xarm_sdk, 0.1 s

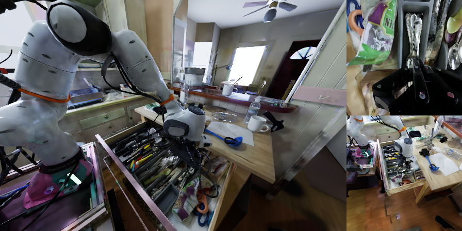R 479 -329 -98, 2 -1 -100, -10 99 -1, 5. Camera 162 -539 405, 59 67 -46, 76 -65 3
arm.set_servo_cartesian([479.0, -329.1, -97.9, -179.3, 1.0, -174.0])
arm.set_gripper_position(51)

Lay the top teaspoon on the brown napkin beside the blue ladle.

arm.set_servo_cartesian([464.5, -299.6, -26.4, -180.0, -0.3, -174.5])
arm.set_gripper_position(1)
